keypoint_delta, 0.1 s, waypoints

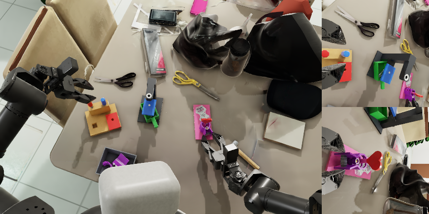R 222 1125 388, -27 44 86, 96 1 29, 35. L -261 980 515, 58 79 20, 32 1 -95, 39. Camera 1164, 1 91 42, 100 -1 0

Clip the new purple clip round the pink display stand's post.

R500501500497499499505499501 L501499501499501494496502503
